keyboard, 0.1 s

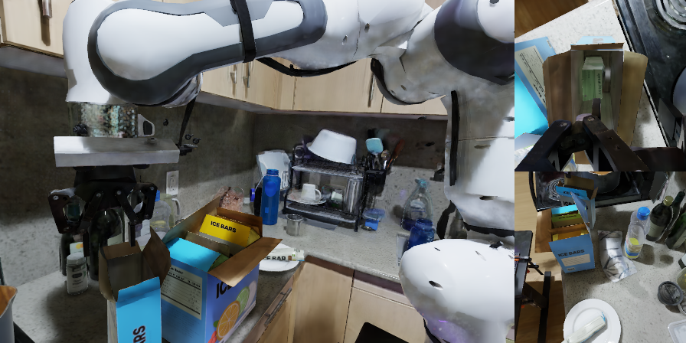R -221 200 375, 1 100 1, -80 2 -60, 59. Camera 478, 1 17 99, 100 -7 0

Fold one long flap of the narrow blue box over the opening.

> f9 w1 x1
